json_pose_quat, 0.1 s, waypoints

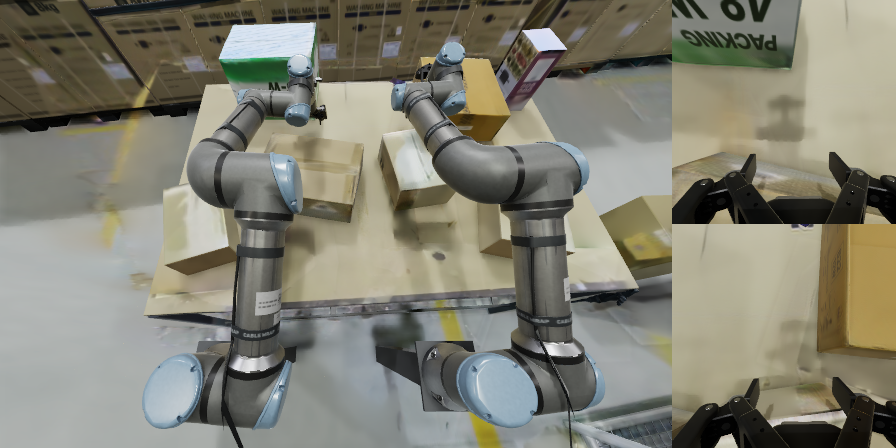R 943 -345 181, 29 1 -96, 5 -100 1, 88. L 920 111 163, 30 1 -95, 5 -100 1, 87. Camera 82 -1 905, 44 0 -90, 0 -100 0
{"right": {"position": [0.943, -0.345, 0.181], "rotation": [0.001, -0.989, -0.027, -0.147], "gripper": 0.088}, "left": {"position": [0.920, 0.111, 0.163], "rotation": [0.000, -0.988, -0.027, -0.152], "gripper": 0.087}}

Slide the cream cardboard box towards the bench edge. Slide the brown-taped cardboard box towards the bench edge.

{"right": {"position": [0.938, -0.345, 0.146], "rotation": [0.001, -0.988, -0.027, -0.151]}, "left": {"position": [0.915, 0.111, 0.123], "rotation": [0.001, -0.988, -0.027, -0.150]}}
